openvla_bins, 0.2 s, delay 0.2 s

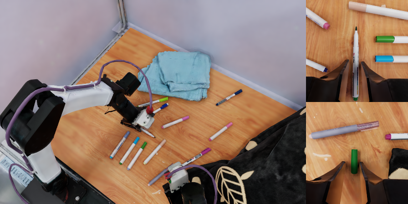R 71 302 690, -34 -24 91, 88 -42 22, 24. L -45 102 784, 59 65 48, -54 76 -37, 24. Camera 772, -1 -43 -90

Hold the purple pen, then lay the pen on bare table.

144 120 92 137 144 123 69 141 126 108 127 120 110 93
